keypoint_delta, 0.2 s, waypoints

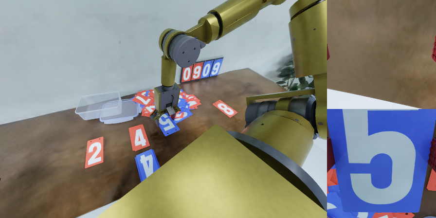R 6 454 316, -3 100 -6, -88 -6 -46, 77. L -609 452 37, 0 100 0, 81 0 58, 83. Base. Head -35 48. Camera 557, 0 75 66, 100 0 0

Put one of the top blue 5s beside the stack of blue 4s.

R500530450496500498504500502 L501500499498500503499500502 B500500500 E501499
